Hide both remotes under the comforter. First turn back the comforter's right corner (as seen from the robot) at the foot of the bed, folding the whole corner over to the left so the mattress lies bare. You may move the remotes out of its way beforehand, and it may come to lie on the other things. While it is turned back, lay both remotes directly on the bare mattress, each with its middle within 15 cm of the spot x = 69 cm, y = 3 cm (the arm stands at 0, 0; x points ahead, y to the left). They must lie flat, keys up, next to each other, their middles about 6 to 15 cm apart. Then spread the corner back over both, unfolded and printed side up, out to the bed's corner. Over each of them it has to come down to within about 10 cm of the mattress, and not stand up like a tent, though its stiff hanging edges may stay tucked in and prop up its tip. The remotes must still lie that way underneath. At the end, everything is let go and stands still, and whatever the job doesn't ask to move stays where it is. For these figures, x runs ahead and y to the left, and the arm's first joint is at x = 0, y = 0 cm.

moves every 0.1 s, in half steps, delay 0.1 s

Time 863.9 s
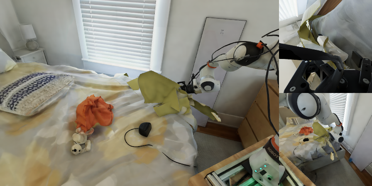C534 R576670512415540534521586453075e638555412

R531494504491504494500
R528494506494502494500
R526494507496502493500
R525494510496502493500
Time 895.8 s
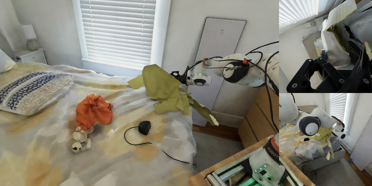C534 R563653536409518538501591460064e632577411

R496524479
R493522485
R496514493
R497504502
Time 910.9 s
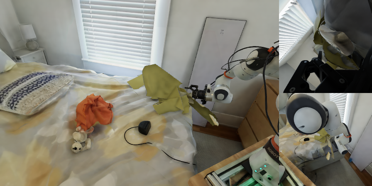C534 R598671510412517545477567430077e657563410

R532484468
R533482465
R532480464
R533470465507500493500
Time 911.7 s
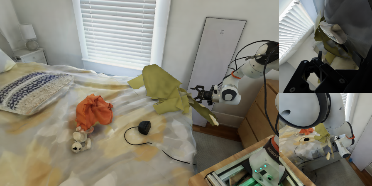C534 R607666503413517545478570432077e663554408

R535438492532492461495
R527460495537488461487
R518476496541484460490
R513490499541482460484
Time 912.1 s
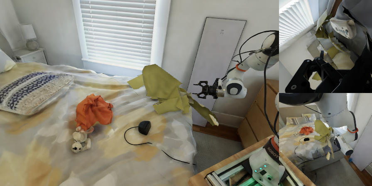C534 R612657502413523545493582444066e664543406

R509498504543482459490
R509500506543482459484
R508498509543482459491
R508498514546482460484
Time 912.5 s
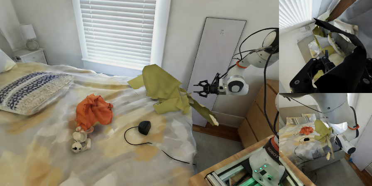C534 R614656502414528542511592462046e663540405

R510498515546482460491
R511498517546482460484
R511500517544482461491
R510500520544482461484
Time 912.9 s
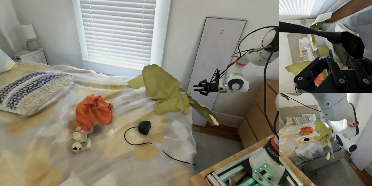C534 R615655503415533541530594484028e661538405

R508500521546482460490
R507500522546482460484
R507502522546482460490
R507502522544480461489
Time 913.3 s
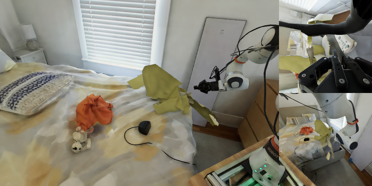C534 R616655505418539542546589508008e659536405

R506504525544478461495
R505506527542476462500
R506508532543476464500
R503512536543476464500
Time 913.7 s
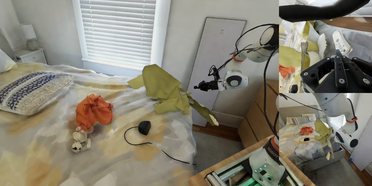C534 R617656506420544541557576531000e657535405

R502516537544474465500
R500520538543474466500
R498526539543474466500
R499530540541476467500
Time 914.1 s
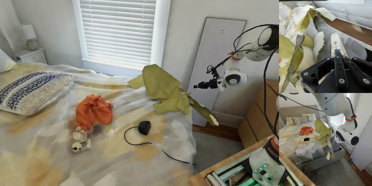C534 R617656509421547540562558553000e655536406

R498532539538478469500
R497530537533480474500
R497528537530482476500
R499526536530482476500
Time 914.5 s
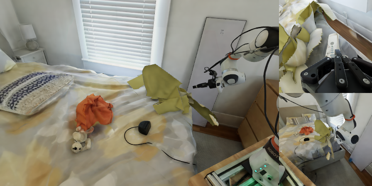C534 R617659511423550539561540569000e654538407

R499526536530484476500
R499522532522488482500
R498518527513494487500
R500514523508498490500
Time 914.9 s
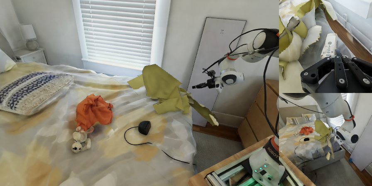C534 R616660513424552540558526577000e653540408

R501512521507498493500
R501512521506500494500
R500512519504500495500
R499510517
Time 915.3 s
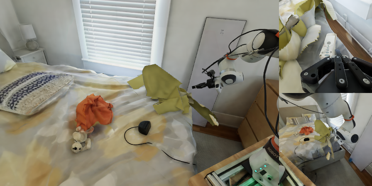C534 R617661514425553540558524578000e652540408

R499508513
R498504508
R500502504
hold
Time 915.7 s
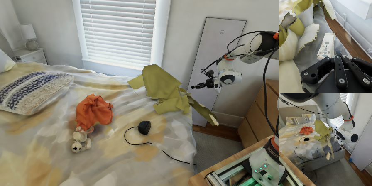C534 R616662516426554540558522579000e651542409

R503496501
R502496499
R500496500
R500496500
R499496498
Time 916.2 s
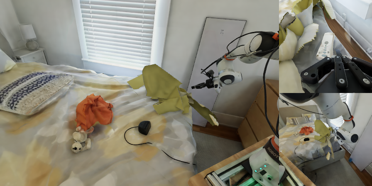C534 R616663516426554540558522578000e651543409

R499496498
R499496498
R501496497
R491508515499496503500
R482518532498494504500
R474530549497490507500
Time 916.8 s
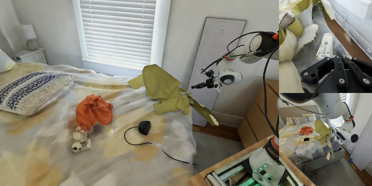C534 R616662517426553541558522578000e651544409

R467542556495486508500
R475542544494488506500
R478548537493488504500
R480548532493488504500
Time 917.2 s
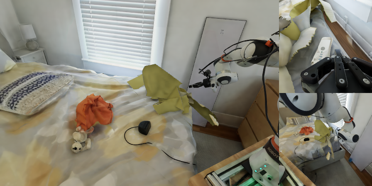C534 R613665524423550538555524580000e650553411

R484540527494490501500
R486540518496492500500
R487540510496492500500
R488536503496492500500
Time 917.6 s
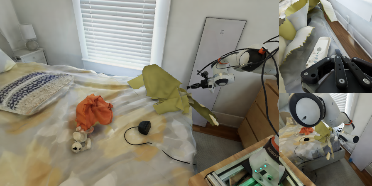C534 R610670527421549536553525581000e649563412

R491528501494492499500
R494526499494494499500
R493524497496494498500
R492526495496494498500
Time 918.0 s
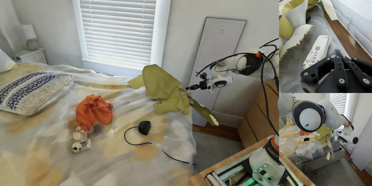C534 R609673528420549535552525582000e648568412

R491528494494492499500
R494526494494492499500
R496520493494494499500
R499516494496494498500
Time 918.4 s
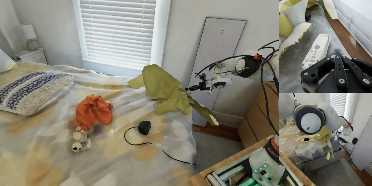C534 R608675528420549535551525582000e648570412

R499510494496494498500
R499508494496494498500
R499508494496494498500
R499508494494496499500
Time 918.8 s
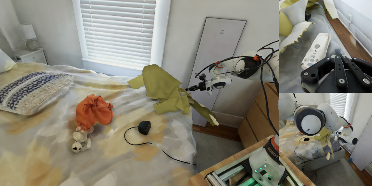C534 R608676528420549534550525583000e647572412

R500508496
R499504498
hold
hold
